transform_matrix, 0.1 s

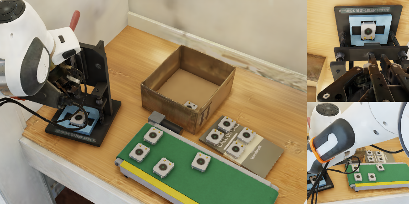R 576 225 179, 31 10 -94, -30 95 0, 14. Camera 149 -369 899, 54 40 -74, 59 -81 0
matrix: -0.901 -0.299 0.314 0.576 -0.282 0.954 0.099 0.225 -0.330 0.001 -0.944 0.179; gripper: 0.014

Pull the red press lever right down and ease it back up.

matrix: -0.903 -0.317 0.290 0.563 -0.302 0.949 0.096 0.219 -0.305 0.000 -0.952 0.267; gripper: 0.009
